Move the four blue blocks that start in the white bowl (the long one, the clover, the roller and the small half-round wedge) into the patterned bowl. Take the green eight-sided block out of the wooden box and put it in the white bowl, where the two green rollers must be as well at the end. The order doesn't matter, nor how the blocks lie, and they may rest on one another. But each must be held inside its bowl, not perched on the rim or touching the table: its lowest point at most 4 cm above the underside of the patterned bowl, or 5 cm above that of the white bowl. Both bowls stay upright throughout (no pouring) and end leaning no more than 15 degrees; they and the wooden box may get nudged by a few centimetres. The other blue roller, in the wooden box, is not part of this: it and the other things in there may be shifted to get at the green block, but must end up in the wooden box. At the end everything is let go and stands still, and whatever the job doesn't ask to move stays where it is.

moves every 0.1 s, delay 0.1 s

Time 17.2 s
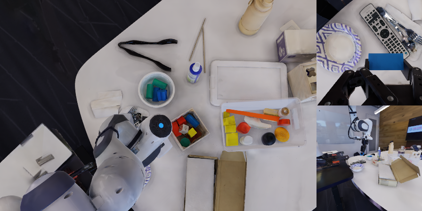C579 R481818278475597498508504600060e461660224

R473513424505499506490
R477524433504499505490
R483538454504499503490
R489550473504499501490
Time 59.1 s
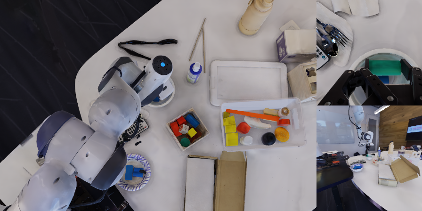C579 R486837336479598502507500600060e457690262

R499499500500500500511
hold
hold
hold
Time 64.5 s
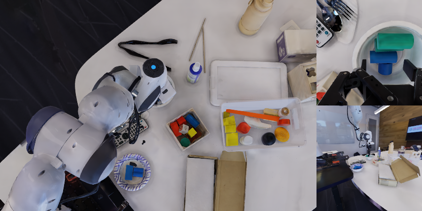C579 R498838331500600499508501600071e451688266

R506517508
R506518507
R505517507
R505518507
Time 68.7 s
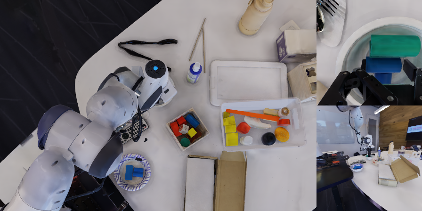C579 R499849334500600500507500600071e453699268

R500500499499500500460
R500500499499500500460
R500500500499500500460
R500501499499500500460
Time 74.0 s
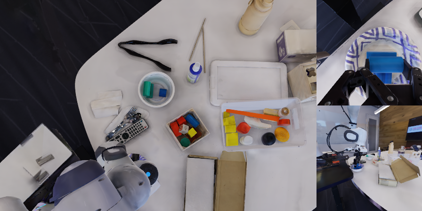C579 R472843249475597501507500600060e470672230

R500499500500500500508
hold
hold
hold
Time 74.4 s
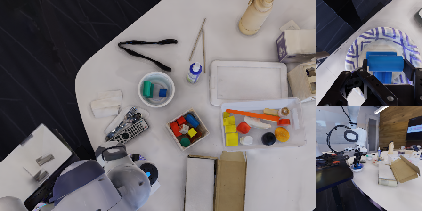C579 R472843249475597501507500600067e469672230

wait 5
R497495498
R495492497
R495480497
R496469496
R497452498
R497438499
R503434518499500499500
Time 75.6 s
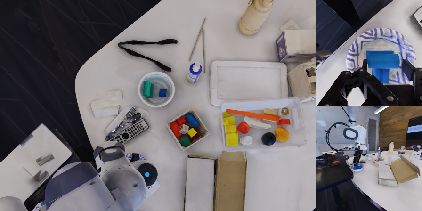C579 R472837250476597502506500600067e465667229

R510434537499501497500
R516449559498501496500
R520464574498502495500
R524482581497502495500
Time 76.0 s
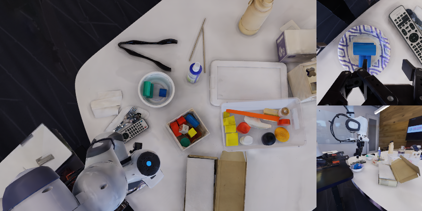C579 R477820262480598503506498600067e452655228

R528496581496502495500
R531505580496502495500
R534512579496502495500
R535516579495502495500
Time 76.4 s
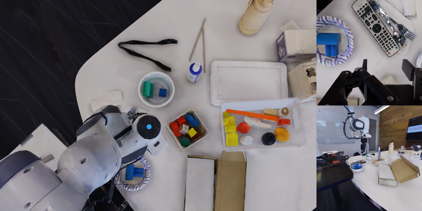C579 R484815288488599504506496600067e447656237

R536518579495502495500
R536519578495502494500
R535520576495502494500
R533523568495502494500
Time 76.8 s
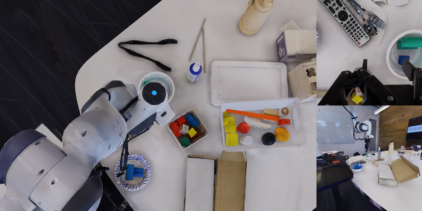C579 R493816312493600504507496600067e448665249

R531526562495502495500
R527533548495502496500
R523539537495502496500
R517541521495502497500
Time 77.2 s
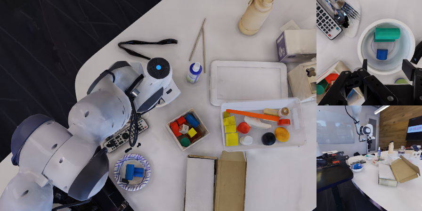C579 R500820331497600504508496600067e449676259

R512540510495501498500
R507532502495501498500
R504524498495501498500
R504515498496501498500
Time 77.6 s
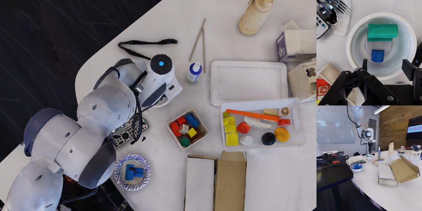C579 R502830334498600503508497600067e451685264

R503509499496501498500
R504506499497501498500
R503505498497501498500
R503505498497501498500
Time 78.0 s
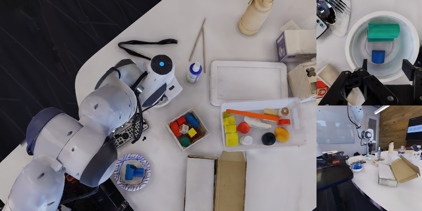C579 R502832334498600503508498600067e452687264

R502505497496501498500
R502505498497501498500
R500504499
R500503499
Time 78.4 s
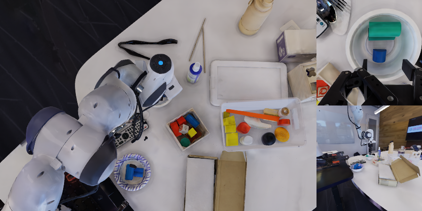C579 R503832334500600501509499600067e451687265

hold
hold
hold
hold
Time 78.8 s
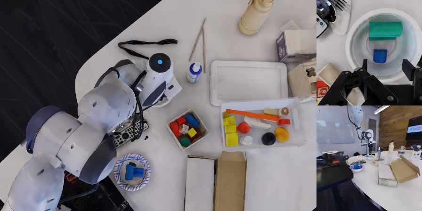C579 R503833334500600500509500600067e451688266

hold
hold
R501507503500500500478
R502514506500501500478
R502522507500501500481
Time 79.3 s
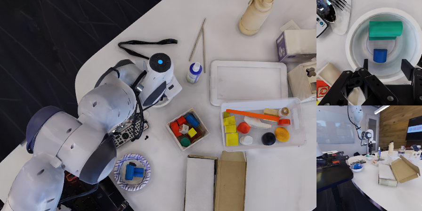C579 R503833334500600500509500600059e451689266

R501527506500501500492
R500529506
R500528506
R501519506
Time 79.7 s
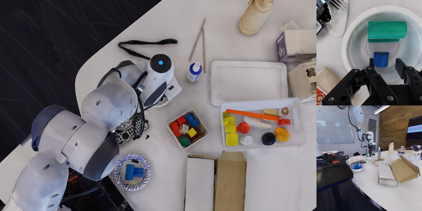C579 R503840334500600498510502599045e452694267

R502516507
R502514507
R502511506
R502511506
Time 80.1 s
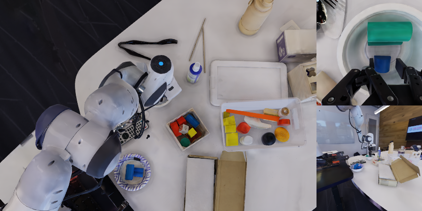C579 R503845334499600498510503599046e452698269

R502511506
R502512506
R502510505
R500508503503501499500
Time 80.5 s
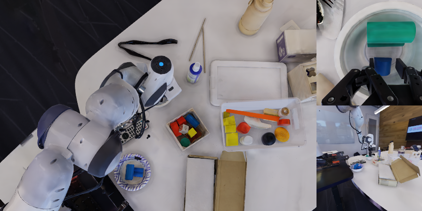C579 R503847334499600497510503599046e453700269

R498506501503501499500
R498504501503501499500
R498503501503501499500
R499502501503501499500
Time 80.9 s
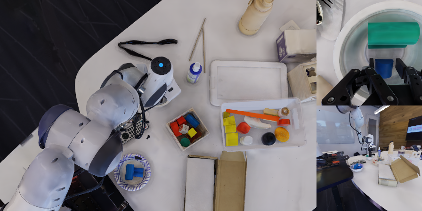C579 R503849334499600497510503599046e453701269

R499501502503501499500
R499501502503501499500
R499501502503501499500
R498501501
R497501500
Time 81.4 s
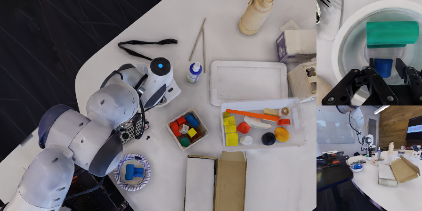C579 R503849334500600498511502599046e453701269

R497500500
R498499500
hold
R500498500
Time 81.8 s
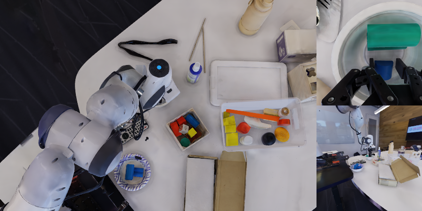C579 R502850334500600500511500599046e453701269

R500498500
R500498500
R500498500
R500498500
R500498500
R500498500
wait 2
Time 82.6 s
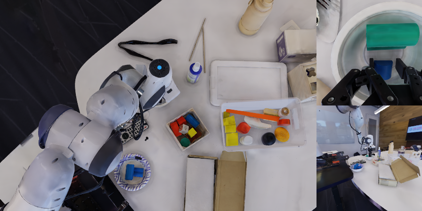C579 R502849335500600500512500599046e453701269

hold
hold
hold
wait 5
R500499499500500500460
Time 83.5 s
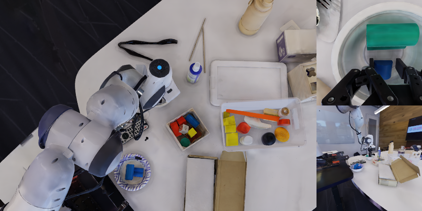C579 R502849335500600500511500599046e453701269

R500500499500500500460
R500500499500500500460
R500500500500500500466
R500500500500500500467
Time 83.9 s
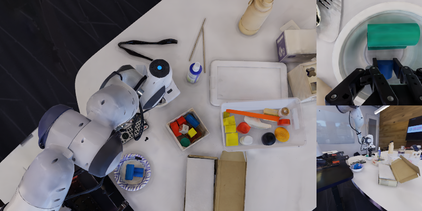C579 R502849334500600500511500599034e453701269

R500500500500500500467
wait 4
R498496498
R496492496
R495480497
R495470498
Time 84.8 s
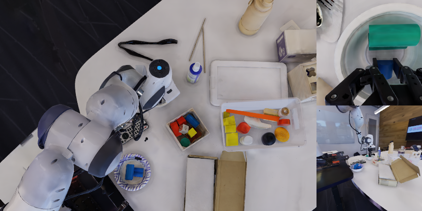C579 R502848334500600500511500599034e453699269

R495454499
R494442498
R490432487497494501490
R486426476495488502490
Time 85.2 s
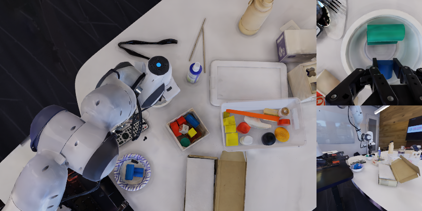C579 R502836335500600501511499599034e451690266

R484437459492479504490
R484449446491471505490
R486467436490466506490
R488481433489463506490
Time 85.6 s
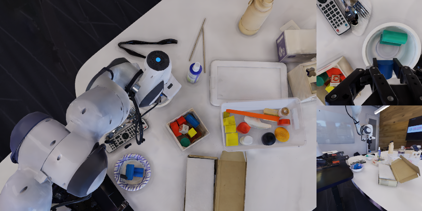C579 R497818325496600494489505599034e448675259

R489491432489462506490
R489496434489461506490
R489498436489461506490
R490498437490461506490
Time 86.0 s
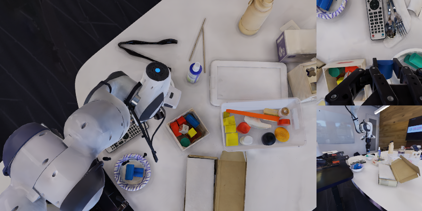C579 R494816305493598481452513587034e448667251

R491497437490461506490
R492496437490460505490
R492496437490460505490
R493495437490461505490
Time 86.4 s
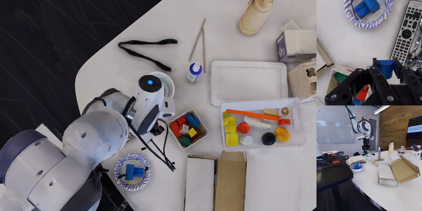C579 R489817286495595468420516558034e447663247

R494495438491461505490
R496496439491461505490
R497497441492460505490
R497499443493460506490
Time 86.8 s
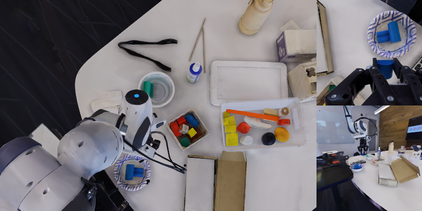C579 R486817265503590456403513520034e446658242

R497503445494461506490
R497506447494462506490
R498512453495465505490
R499517459496467505490
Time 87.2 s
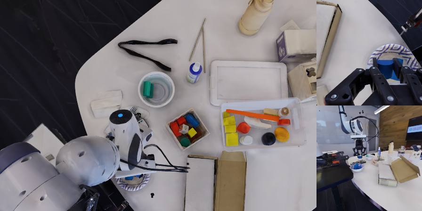C579 R483819245515586450402505480034e445656239

R501528474498476503490
R503540487499484502490
R506547499500492500490
R508550506501496499490
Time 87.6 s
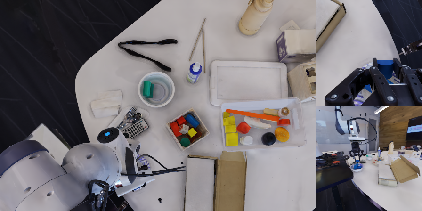C579 R481824234522584451410498457034e447658241

R511548510502498498490
R513544511502499497490
R512536509502500497490
R511529508502500497490
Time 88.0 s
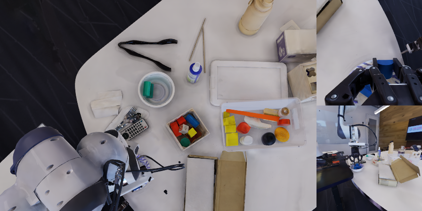C579 R480834233522584451411497455034e451667249

R510521508503500497490
R511515508503500497490
R511511509503500497490
R511509509503500497490
